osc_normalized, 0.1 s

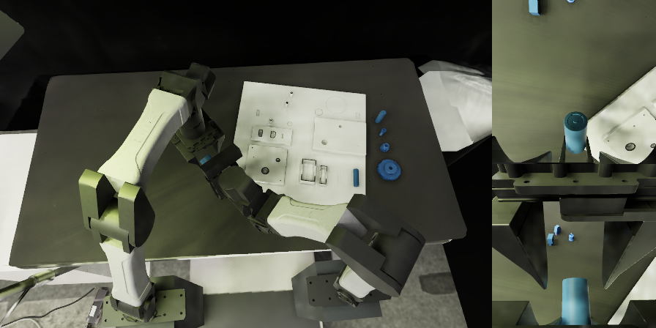R 308 51 66, 76 49 -42, 54 -84 1, 30. L 332 68 125, 5 2 -100, 55 -84 1, 56. Camera -20 -8 877, 40 -2 -92, -9 -100 -1

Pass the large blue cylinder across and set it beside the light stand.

[0.000, 0.002, 0.003, 0.000, 0.000, 0.000, 1.00, 0.000, 0.000, 0.000, 0.000, 0.000, 0.000, -0.49]
